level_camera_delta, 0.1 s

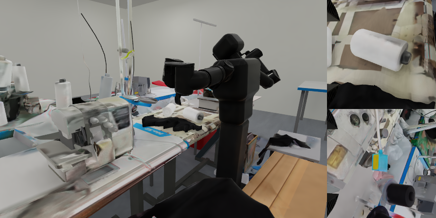R 581 115 1730, -79 60 11, 14 0 99, 94. L 134 275 1196, 18 85 50, -55 50 -67, 94. Camera 421, 0 26 96, 100 0 0

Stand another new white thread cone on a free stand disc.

L541525500496523512500
